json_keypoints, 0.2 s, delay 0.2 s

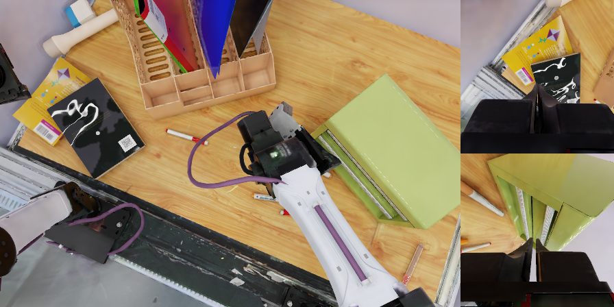R 320 -161 135, 58 -51 -63, 58 -28 76, 8. L 191 492 153, 31 30 -90, 70 -71 0, 0. Camera 155 1 749, 15 6 -99, 40 -92 0
{"right": {"points": [250.3, -100.0, 210.6, 312.0, -157.3, 124.0, 328.3, -165.1, 145.2]}, "left": {"points": [154.6, 456.2, 261.2, 198.3, 485.4, 152.9, 184.2, 499.6, 152.9]}}

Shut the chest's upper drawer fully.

{"right": {"points": [276.2, -73.6, 211.1, 280.8, -106.7, 93.7, 322.4, -117.3, 106.9]}, "left": {"points": [154.6, 456.0, 261.2, 198.4, 485.2, 152.9, 184.3, 499.4, 152.9]}}
